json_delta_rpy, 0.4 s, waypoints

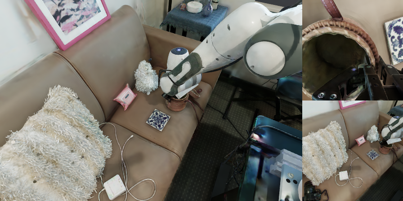R 587 -298 88, 1 0 -100, 38 93 0, 14. Camera 405 269 862, 29 -52 -80, -88 -48 0

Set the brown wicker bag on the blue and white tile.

{"arm": {"position": {"x": -0.2, "y": 0.7, "z": 36.1}, "rotation": {"roll": 5.9, "pitch": -1.9, "yaw": 0.1}, "grip": 0.00}}
